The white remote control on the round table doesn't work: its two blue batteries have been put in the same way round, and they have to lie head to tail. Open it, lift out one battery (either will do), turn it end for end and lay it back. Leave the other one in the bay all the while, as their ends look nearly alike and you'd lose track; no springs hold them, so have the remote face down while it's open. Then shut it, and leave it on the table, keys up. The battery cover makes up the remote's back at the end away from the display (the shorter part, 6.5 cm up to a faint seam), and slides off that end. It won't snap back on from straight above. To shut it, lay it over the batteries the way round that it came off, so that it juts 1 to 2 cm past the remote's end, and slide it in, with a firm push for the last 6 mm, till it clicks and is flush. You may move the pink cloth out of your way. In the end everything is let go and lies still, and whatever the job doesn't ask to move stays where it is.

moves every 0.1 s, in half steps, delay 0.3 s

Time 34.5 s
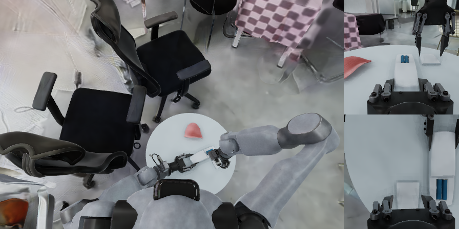C564 R565816329500600499458501591059e611666313 L536817336586534539542499409049e403760256

R497504503e488494508 L497508497
Re489492506 L497508497
R501500501501500499476 L497508497
R500500503503502500476 L497508497
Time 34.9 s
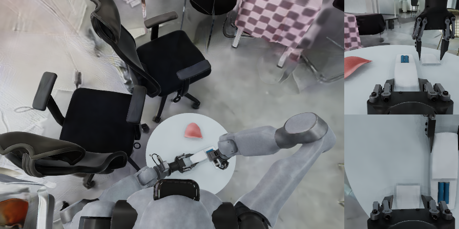C564 R564818329500600499458501591059e610668314 L536817336586534539542499409049e403760256

R499500501501500501484 L497508497
R499498499500500500488 L497508497
R500500500500500500488 L497508497
R500500500500500500488 L497508497
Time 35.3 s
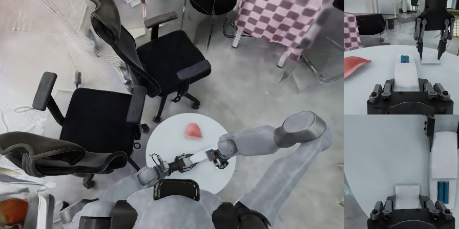C564 R564819329500600500458501591049e609667315 L536817336586534539542499409049e403760256

L497508497
L497508497
L497508497
L497508497
R500488500 L497508497
R500476500 L497508497
R491470519 L497508497
R482472535 L497508497
R469482566 L497508497
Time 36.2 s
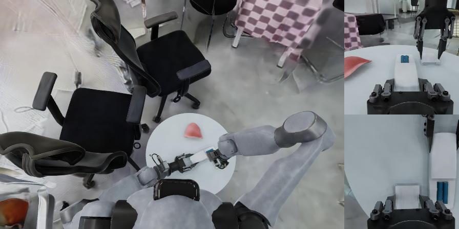C564 R564818329500600500458501591049e609667315 L536817336586534539542499409049e403760256

R464494583e451498537 L497508497
R472508568e457506534 L497508497
R484516545 L497508497
R494516516 L497508497
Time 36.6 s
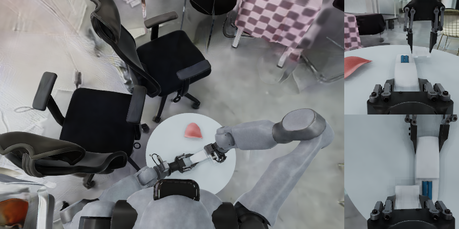C564 R559813337500600499458501591049e606664316 L536817336586534539542499409049e403760256

R495514506 L497508497
R497508500 L497508497
L497508497
L497508497
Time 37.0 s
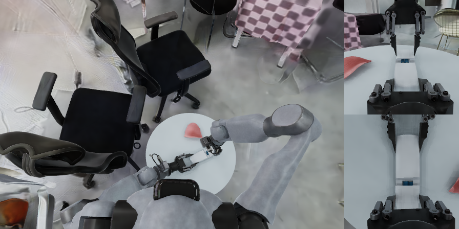C564 R556815345500600500458501591049e600665321 L536817336586534539542499409049e403760256

L497508497
L497508497
L497508497
L497508497
L497508497
R487500494 L497508497
R475500489 L497508497
R469500483 L497508497
R472500480 L497508497
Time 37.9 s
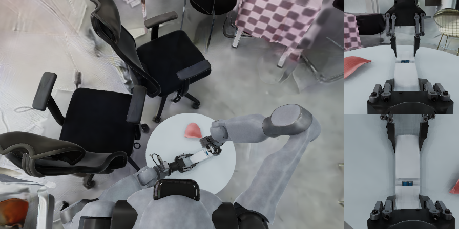C564 R556816345500600500458500591049e600666322 L536817336586534539542499409049e403760256

R476500484 L497508497
R482500487 L497508497
R493500493 L497508497
R499500499 L497508497
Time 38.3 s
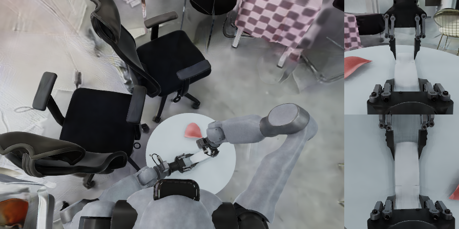C564 R553816344502600500459500591049e599667323 L536817336586534539542499409049e403760256

Re493492502 L497508497
Re492492503 L497508497
L497508497
L497508497
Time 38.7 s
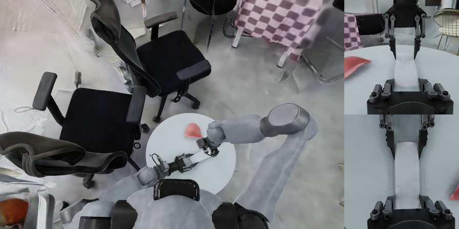C564 R553816344501600500459500591049e599667323 L536817336586534539542499409049e403760256

L497508497
L497508497
L497508497
L497508497
R497500497499500501514 L497508497
R497498497499500501512 L497508497
R499498499500500500509 L497508497
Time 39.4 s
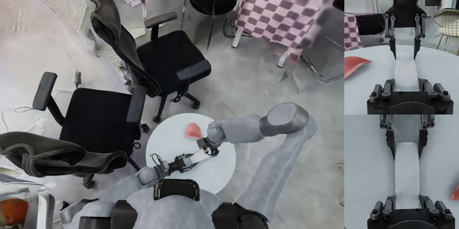C564 R553816344501600500459501591049e598666323 L536817336586534539542499409049e403760256

L497508497
R501480499501500501500 L497506497
R503460497503498503500 L497506497497500500490
R513426479515490516514 L496490489482498490490
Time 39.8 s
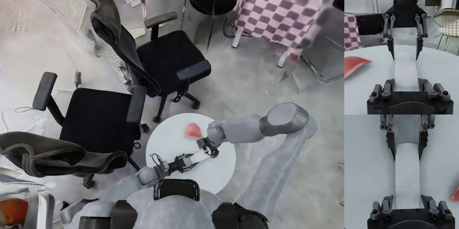C564 R552816343500600499459501591059e598666323 L536817336586534539542499409049e403760256

R519402461526482528514 L496474483469496481490
R527392436533480538510e636430316 L497454479463494473490
R527388428541474544500 L500438479458492466490
R528390420540474546500 L502428480457492462490
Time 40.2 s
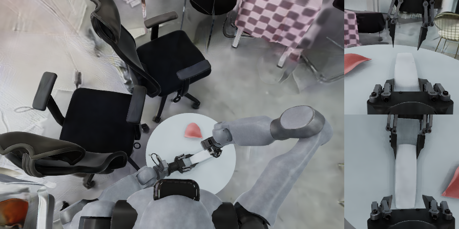C564 R554805342492599508454489588067e607658311 L535816334587534537542489410049e403759255

R524392428538478547500 L500430482458492463490
R512416447540478546500e492442376 L500432482455492463490
R510442450540478546500e494474428 L502432480452490460490
R502484462533482538500 L500432479451490459490
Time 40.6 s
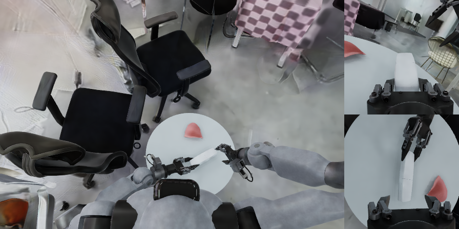C564 R559783330460587529447452570073e630649270 L535807329592524531539451422049e401758249

R494510479529484531500 L501434474449490458490
R484514485527482532500 L501434477448490456490
R487518488530482532500 L500434476448490456490
R487518488530484532500 L499434477449488458490
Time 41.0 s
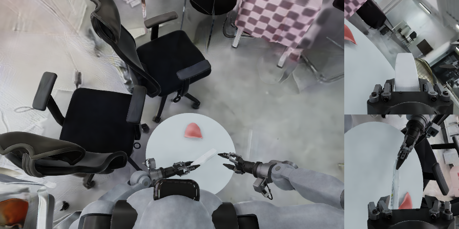C564 R557773322430559541457420542073e632649255 L535796323595510531525417450049e401758242

R487518488529484531500 L500434476449488458490
R491516492523486526500 L500446482458492466490
R496514499517490517500 L499458489470494476490
R500508503509496508500 L497472500487494488490
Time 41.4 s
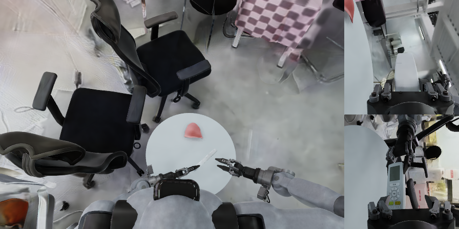C564 R553774320415534540472406520073e639669252 L535786318593496535503401483049e403757233

R503504505 L500482503500498494490
R503500503 L498488509
L498490509
L498490509
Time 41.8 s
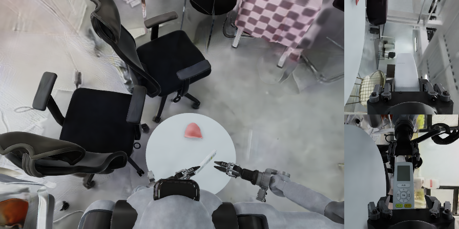C564 R550776318408517536485401506073e641686248 L535779314591489541485401507049e404756225

L498490509
L499490507
L499492504
L500496503
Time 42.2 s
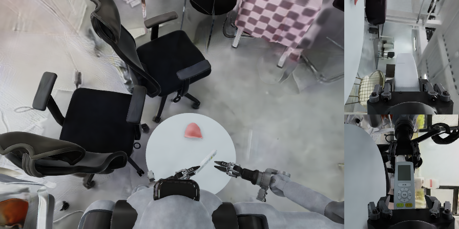C564 R551776318408516536485401506073e641686248 L535779314591489541485401506049e405756225

hold
hold
R485504505500500500495
R469506510500500500495
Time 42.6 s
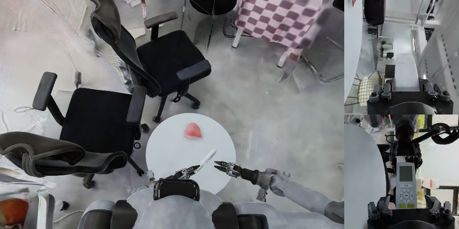C564 R551776318408517536485401506073e641686248 L535778315590488541485401505049e405756225

R454506516
R447506517
R458502514
R475498507
R489498504
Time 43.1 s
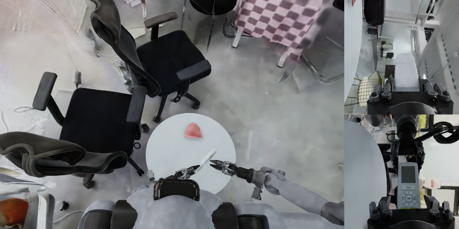C564 R545778321408517536484402506069e641691247 L535778315590488541484401505049e405756226

R494498500
R497500500499502501467
R497500500499502501467
R497500497500500500477
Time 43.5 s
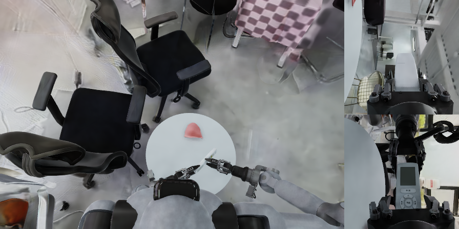C564 R540778322408517536484401506069e641695246 L535778315590488541484401505049e405756226

R497500495500500500485
R496500496500500500485
R496500496499498501485
R498500496
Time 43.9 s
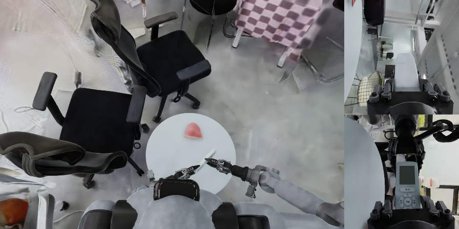C564 R540778323409516537485401506051e641695246 L535778315590488541484401505049e405756226

R498500496
R497500497
R497500497
L500498500500498500522
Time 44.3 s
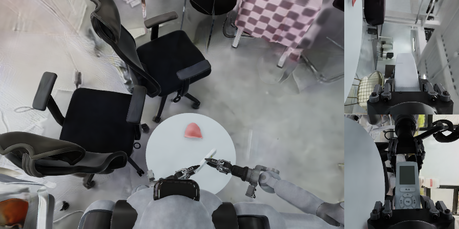C564 R540778323408516537485401506051e641696246 L535778315590488541484401505049e405756226

L500498500500498500522
L500500497500500500517
L500502497499502501505
L474506487
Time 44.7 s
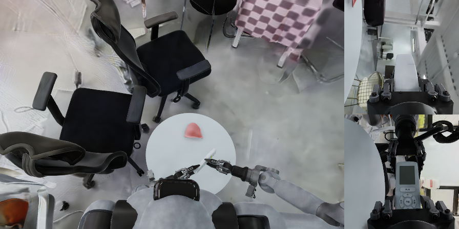C564 R540778322408516536485401506051e641696246 L535778315590488542484401505059e405756225

L448506478
R505510507490506494490 L433514467
R508522512478512489490 L431512466
R507536514461516481490 L453510477
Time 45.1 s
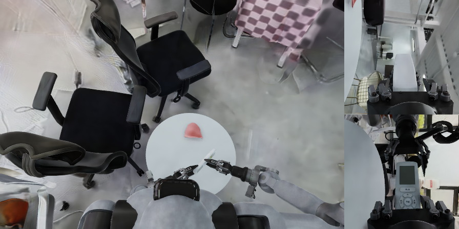C564 R540778322408516536485401506051e641695246 L532778314590488541484401505070e402754225

R508548518446522476490 L480504490
R506546521442522475490 L491500495
R504544522442522475490 L491500498
R506542527445522475490 L491502498e488492508
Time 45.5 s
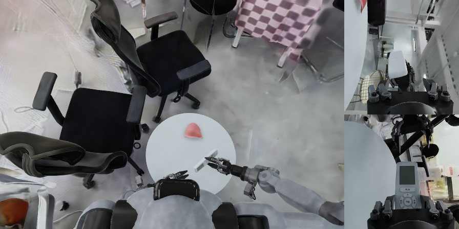C564 R543786325416535540476408531051e641692247 L521780308591488541485401506070e394746222

R505542528445522475490 L490502496e488492508
R506542532445524475490 L494502492
R508542536447524475490 L494502495
R509544538447524475490 L493502493
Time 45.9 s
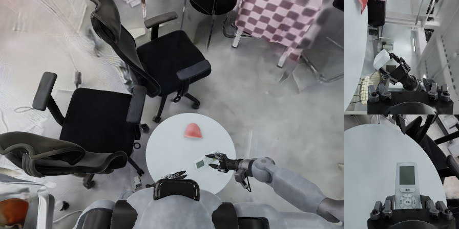C564 R546798328433568530470438572051e640696248 L519780308590488541485401506070e393745222

R508548536446526476490 L493502493
R508548531458520481490 L494502498
R510550525468516485490
R509538514481510491490
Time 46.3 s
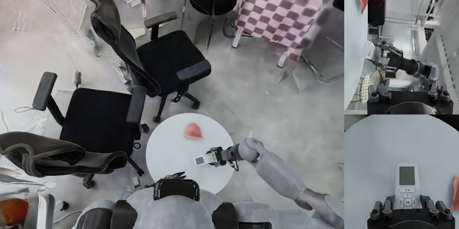C564 R548809333452587507477479595051e634720256 L517780307590488541485401506070e391744223

R502522507494502498490
R504510501
Re503492505
Re504490504
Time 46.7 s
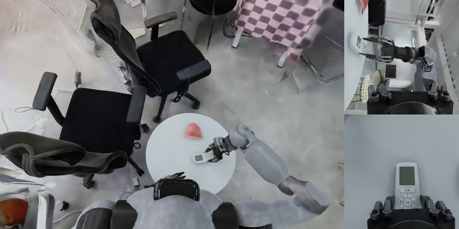C564 R548817337459591494485500599051e627732268 L517780307590488541485401506070e391744222

R504502498
R504502498
R504502498
R503502500
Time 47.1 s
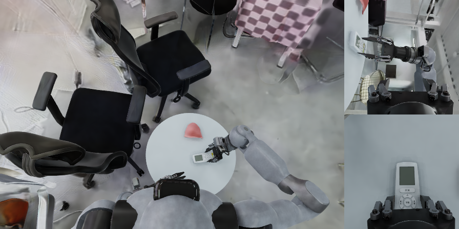C564 R548817337459591494485500599051e627731269 L517780307590488541485401506070e391743222

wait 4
R503502500500502500517
R503500500500502500517
R501500499500500500514
R497498500
R501482501
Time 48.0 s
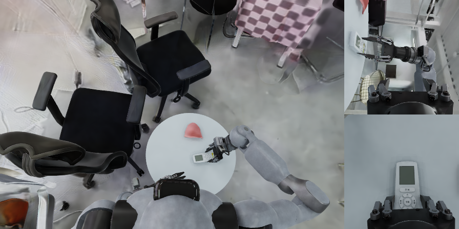C564 R549818337460591494485500599058e627731269 L517780307590488541485401506070e391743222

R506466502
R516440506e524454506
R522420509e530442505
R522432509
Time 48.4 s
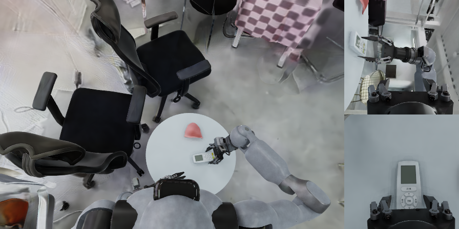C564 R550816336460591493485501599067e628730268 L517780307590488541485401506070e391743222

R512452505
R504474501
R502488504e504486504
R497496500
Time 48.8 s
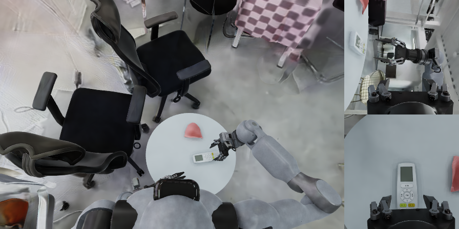C564 R553804337460591494485501599067e632722269 L517780307590488541485401506070e391743222

hold
hold
hold
hold
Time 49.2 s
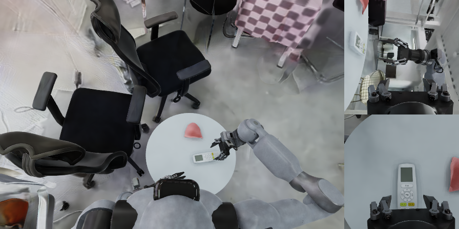C564 R554801337460591493485501599067e633719269 L517780307590488541485401506070e391743222

hold
hold
hold
hold
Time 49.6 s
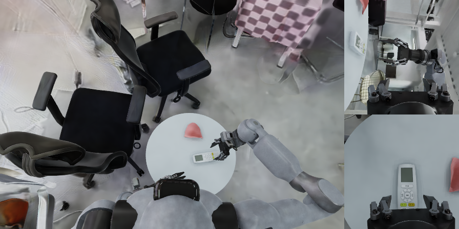C564 R554801337460591494485500599067e633719269 L517780307590488541485401506070e391743222

hold
hold
hold
hold
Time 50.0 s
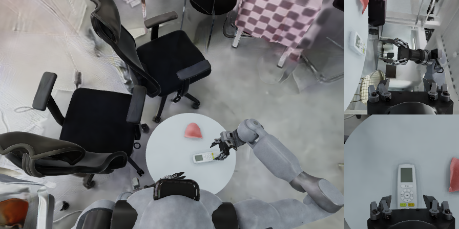C564 R554801337460591494485500599067e633719269 L517780307590488541485401506070e391743222

hold
hold
hold
hold
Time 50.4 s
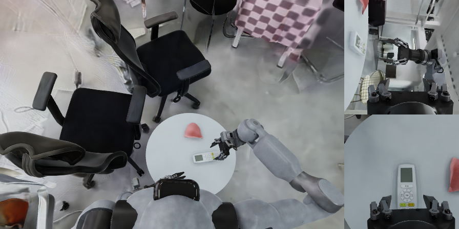C564 R554801337460591494485500599067e633719269 L517780307590488541485401506070e391743222

done
